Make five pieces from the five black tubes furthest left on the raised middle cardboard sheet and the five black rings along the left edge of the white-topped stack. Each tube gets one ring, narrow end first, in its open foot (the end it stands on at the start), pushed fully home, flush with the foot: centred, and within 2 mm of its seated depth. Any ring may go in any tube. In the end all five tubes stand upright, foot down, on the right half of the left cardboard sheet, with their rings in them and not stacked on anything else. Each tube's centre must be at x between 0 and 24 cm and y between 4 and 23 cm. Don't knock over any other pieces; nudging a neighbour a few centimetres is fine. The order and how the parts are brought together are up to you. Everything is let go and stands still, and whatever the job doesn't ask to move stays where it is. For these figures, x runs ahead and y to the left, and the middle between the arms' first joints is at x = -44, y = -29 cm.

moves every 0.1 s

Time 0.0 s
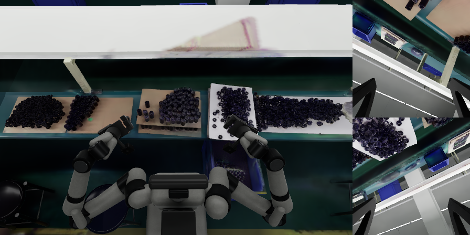C561 R567694351502561579414460532089e601726260 L439695350502562578416544467089e403726259

L499499501e500500500
L497497502500499498500e499500502
R499498500 L493495505500499494500e499502504
L489493508500498491500e499503506
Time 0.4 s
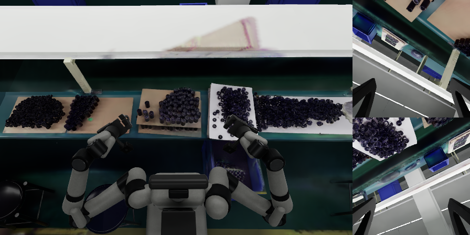C561 R567694351502561579414460532090e601726260 L437695351505563577419548466089e402726260

L484489510501497488500e499504507
L481488512501496485500e499504508
L477489515500495483500e498505510
L475489517500496481500e498505513
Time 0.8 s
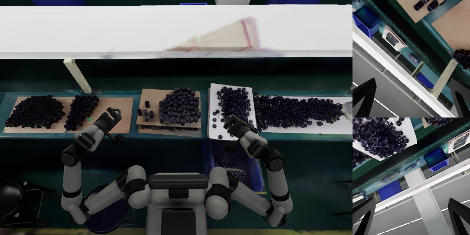C561 R567694351502561579414460532090e601726260 L429693357515563576433563461089e402728264

L473490519499496480500e498505515
L471492522499495478500e498505516
L470496525497495477500e498505518
L470500527496495476500e499506519
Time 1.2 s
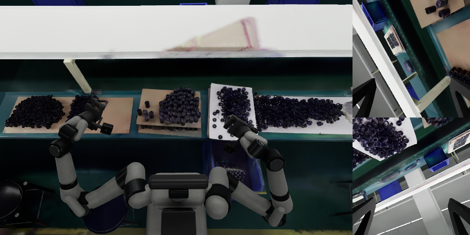C561 R567694351502561579414460532090e601726260 L417693367531560574459579453089e401730271

L472504529495495476500e499505520
L475509531494496476500e500505521
L478514533493497475500e500505523
L483518535492497476500e501504524
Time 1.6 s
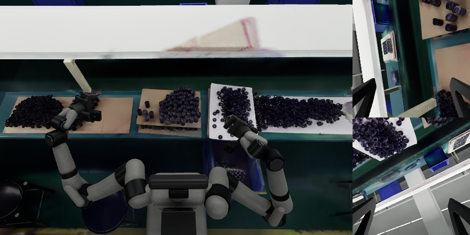C561 R567694351502561579414460532090e601726260 L409699378547555569487581443089e400732278

L489522536490497477500e502502525
L496525537489498478500e502501525
L502529537488499480500e503499526
L508532536486500482500e504498526
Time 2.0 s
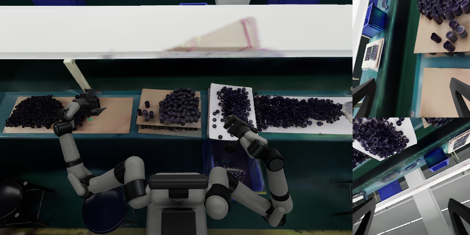C561 R567694351502561579414460532090e601726260 L408716395565550558515566426089e402733289

L514532533485501483500e504497526
L520533530485501485500e505496525
L525534527485502488500e506496523
L528534524485502490500e506495523
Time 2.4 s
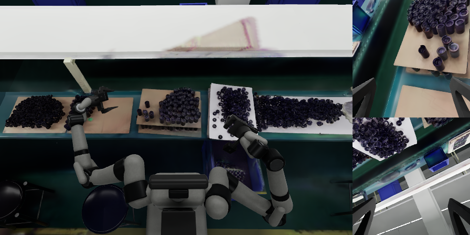C561 R567694351502561579414460532090e601726260 L418733406577548543523541412089e404732299

L530532520485502492500e506494521
L530529516486502495500e506493520
L529527512486502496500e506493518
L527525508487502497500e506492516
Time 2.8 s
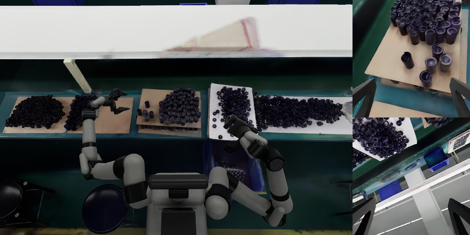C561 R567694351502561579414460532090e601726260 L430747410582549529522520404089e406730306

L524523506489502499500e505493514
L520520504491502500500e505493512
L517516503492501500500e504494511
L513512502493500501500e504495508
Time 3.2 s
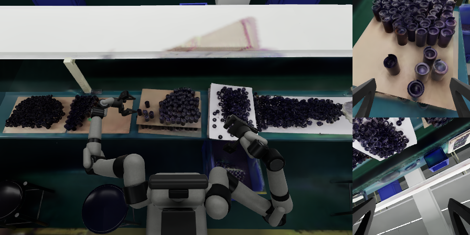C561 R567694351502561579414460532090e601726260 L441758411584551516517503402089e408727311

L508508502496500501500e503496506
L503503503e502497504
L500500503e501498502
L499498503
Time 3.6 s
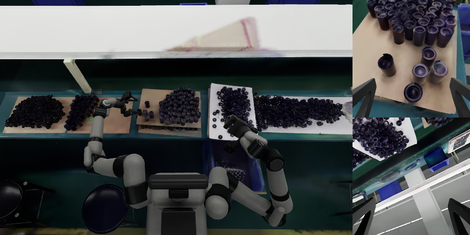C561 R567694351502561579414460532090e601726260 L443761410584552514517499401089e409726312

L499497503
L499497502
L499498502
L499499502
L499498502
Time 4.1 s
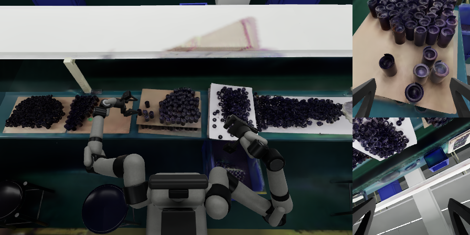C561 R567694351502561579414460532090e601726260 L442760411584552515518500402089e409726312

L499498501
hold
hold
hold
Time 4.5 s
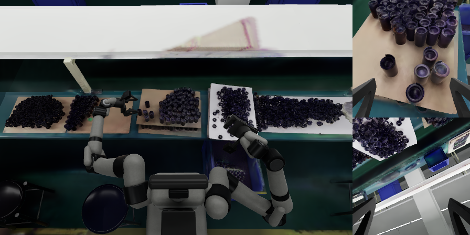C561 R567694351502561579414460532090e601726260 L442760411584552515518500402089e409726312

L501505500499500500465
L501510499499500500465
L502516498499500500480
L504518497
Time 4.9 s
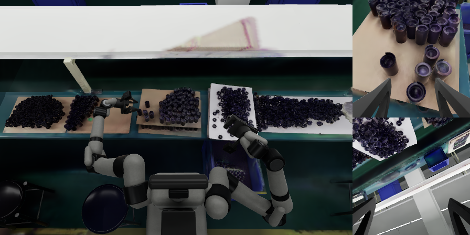C561 R567694351502561579414460532090e601726260 L443762411584553516518501402053e409727313

L503521497e501501501
L503523496e502500501
L500523498
L499523501
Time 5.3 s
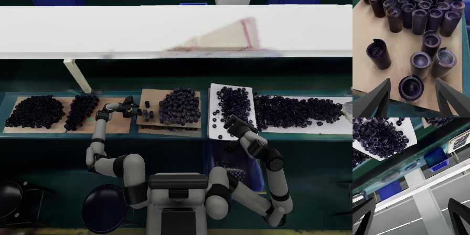C561 R567694351502561579414460532090e601726260 L443771410584553514518499402054e410728313

L502523500
L504518500
L502510500500501500482
L501505499500501500482
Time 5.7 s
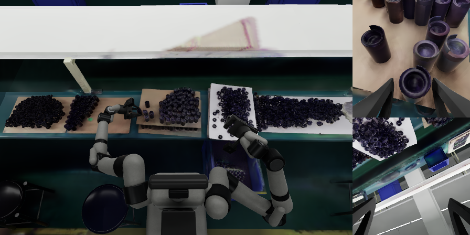C561 R567694351502561579414460532090e601726260 L443778411583553515518500402040e413731314

L501501499500501500491
L501501498
L501501498
hold
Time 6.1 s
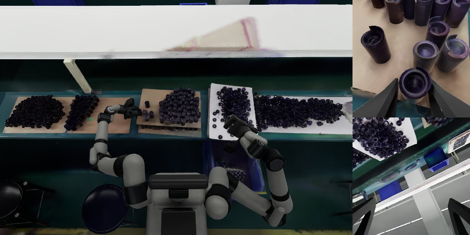C561 R567694351502561579414460532090e601726260 L443778411583553515518500402035e413731314

L500500499500500500464
L500500499500500500464
L501500499500501500473
L501501499500500500473
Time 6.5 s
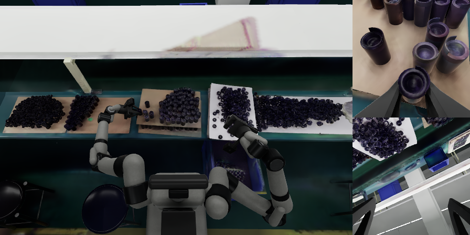C561 R567694351502561579414460532090e601726260 L444778411584553515518500402027e413731314

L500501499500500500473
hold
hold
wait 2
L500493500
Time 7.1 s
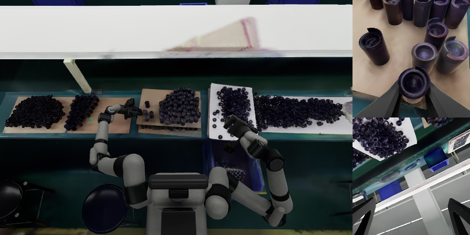C561 R567694351502561579414460532090e601726260 L444778410584553515517500402027e412731314

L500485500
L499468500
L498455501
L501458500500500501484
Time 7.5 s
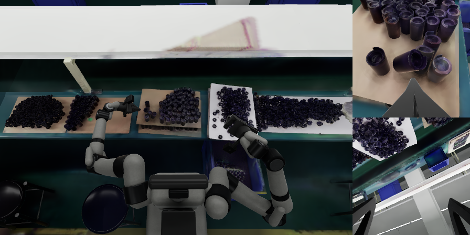C561 R567694351502561579414460532090e601726260 L445766409584553513516499401000e409727312

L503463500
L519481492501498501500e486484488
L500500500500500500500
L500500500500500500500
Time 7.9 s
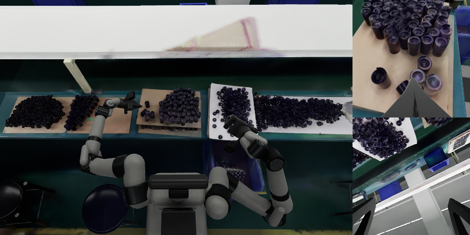C561 R567694351502561579414460532090e601726260 L449758409584552514516501401000e406722311

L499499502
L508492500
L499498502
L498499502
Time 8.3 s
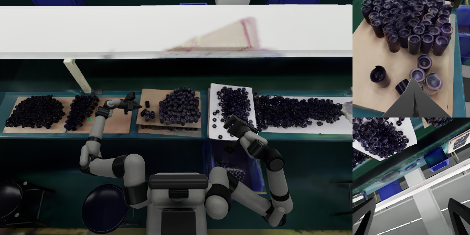C561 R567694351502561579414460532090e601726260 L449759408584553515517500401000e405722310

L499499502
L499499502
L501500499500493500514
L503502496500487500508
L504507490500484501512
L502514489498481501506
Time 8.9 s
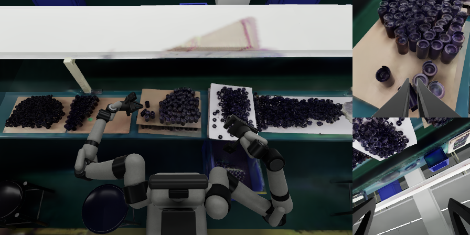C561 R567694351502561579414460532090e601726260 L450758408579552533537502407010e401720303

L503513488498481500513
L503510489498482500510
L503511488498482501514
L504511488499482501509
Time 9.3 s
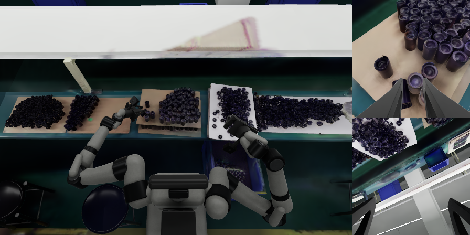C561 R567694351502561579414460532090e601726260 L452760405567551553561501421026e397718295

L505511488499482500513
L504512488498482500510
L504511489498483500512
L505508490499485500508
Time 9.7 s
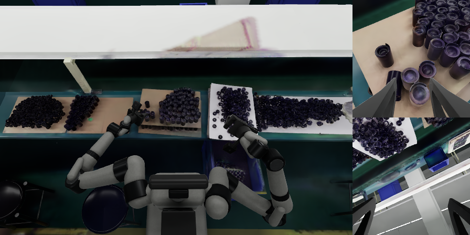C561 R567694351502561579414460532090e601726260 L453763402551551569580500440041e396718291

L503505494499492500505
L502503497
hold
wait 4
L502508500500496501500
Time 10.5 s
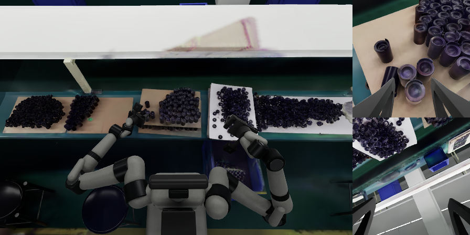C561 R567694351502561579414460532090e601726260 L454765401547552571583500444043e396720291

L504514500499492501500
L506523499499494500500
L505527500
L501525501
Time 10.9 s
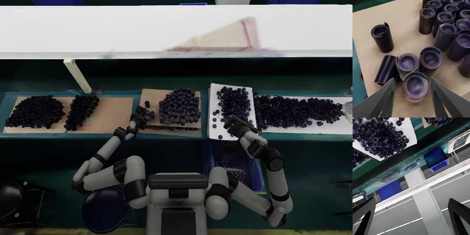C561 R567694351502561579414460532090e601726260 L454774401541554573587501451043e399727291

L503520499
L504508500501501498493
L504502500501501498493
L504500500501501499495
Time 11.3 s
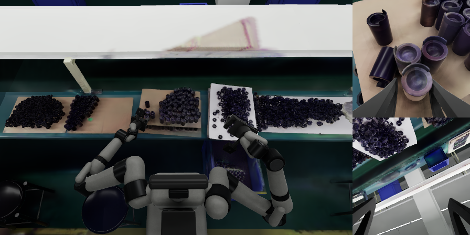C561 R567694351502561579414460532090e601726260 L454778401541554574587501451037e400730290

L504499500
L503500499
L503500499
L503500499500501499463
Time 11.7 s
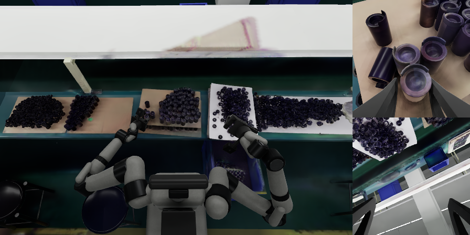C561 R567694351502561579414460532090e601726260 L454778401541553574587501451032e400730290

L502500500500501499463
L501499500500500500473
L500500500500500500473
L500500500500500500473
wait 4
L500492500
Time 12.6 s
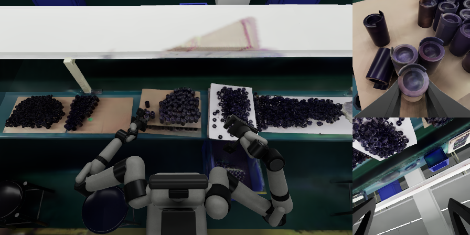C561 R567694351502561579414460532090e601726260 L455778401542553573587500450027e400730290

L500486500
L500468500
L497457500
L500455501
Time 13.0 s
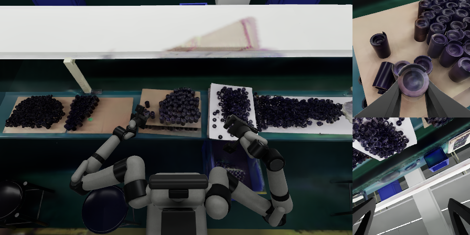C561 R567694351502561579414460532090e601726260 L456768400543553573587498450027e398725291

L503466499
L519484491499505502490
L534495485499509503490
L549499479500512503490
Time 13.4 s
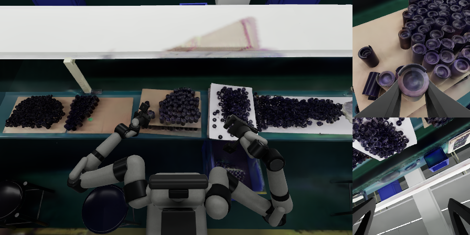C561 R567694351502561579414460532090e601726260 L466760396547555569582501443027e398722293

L559497478501513502490
L562496478500514501490
L561494479501513501490
L562493479501514502490
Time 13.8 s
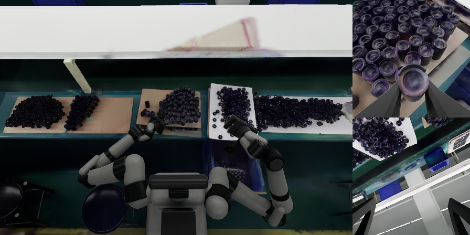C561 R567694351502561579414460532090e601726260 L491762385558558557569502428027e404730299

L563494477501514502490e523513526
L562493479502514502490e525510528
L558496481501513503490
L559496481501513502490
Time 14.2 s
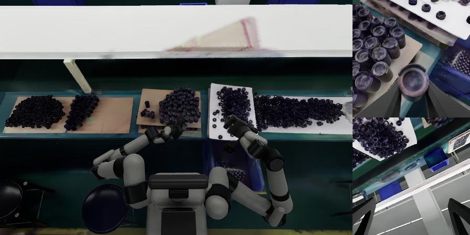C561 R567694351502561579414460532090e601726260 L517762374567560544552503415027e415736310

L561495479501513501490
L561498479501514502490
L562499479501514502490
L556504481500509501490
